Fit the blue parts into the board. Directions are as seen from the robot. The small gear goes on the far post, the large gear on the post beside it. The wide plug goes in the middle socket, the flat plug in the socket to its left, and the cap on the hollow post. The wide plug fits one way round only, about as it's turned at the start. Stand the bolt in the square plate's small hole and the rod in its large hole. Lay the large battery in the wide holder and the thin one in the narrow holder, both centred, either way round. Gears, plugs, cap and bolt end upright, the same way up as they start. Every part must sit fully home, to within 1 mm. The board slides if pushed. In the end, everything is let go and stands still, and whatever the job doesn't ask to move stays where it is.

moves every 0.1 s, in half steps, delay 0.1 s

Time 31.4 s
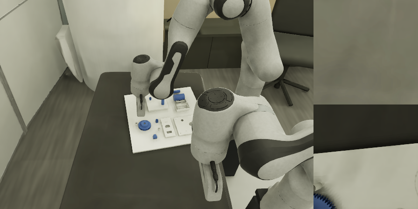C545 R477714457493600498491501600015e555578461 L531656337506600498498502600078e642566340

R503484455504492505490
R504484470504494505490
R503488474503494503490
R502490479503494503490
R503492480503494503490
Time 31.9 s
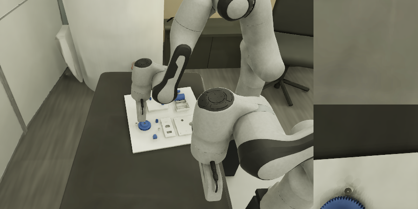C545 R477713449490599497488502599015e555578458 L531656337506600498498502600078e642566340

R502492479504496505490
R502494479504496505490
R502496479503494503490
R501496483505494503490
R501496489504496501490
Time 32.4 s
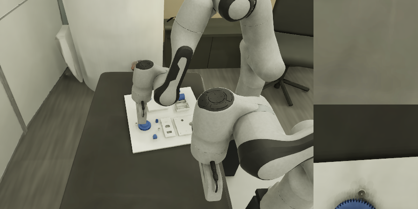C545 R477713446488599497487502599015e556578457 L531656337506600498498502600078e642566340

R500498494
hold
R500498500504496501490
R500498500504496501490
R491508498504496501490
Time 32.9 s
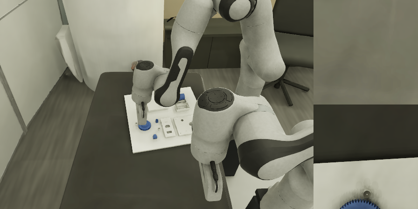C545 R477713445488599497487502599015e555578456 L531656337506600498498502600078e642566340

R485518498504496501490
R479528498
R474534497
R474530497
R477528499
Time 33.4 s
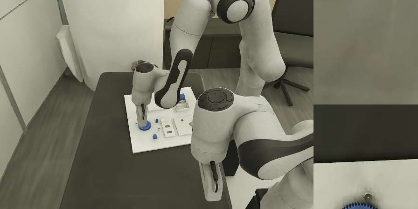C545 R476716444488599497485501599015e554579456 L531656337506600498498502600078e642566340

R479524500
R481520499
R481516499
R483514499
R483512499
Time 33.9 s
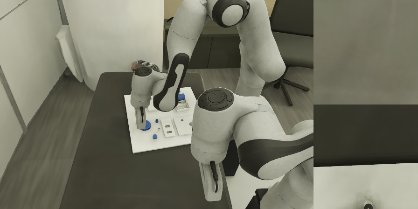C545 R475720444488599498485501599015e551582455 L531656337506600498498502600078e642566340

R483510499
R481510499
R481508499
R481508499
R479508500
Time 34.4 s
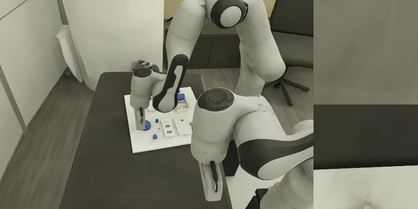C545 R474721444488599498485501599015e550583455 L531656337506600498498502600078e642566340

R479508500
R481510499
R483510499
R485510500
R485510500
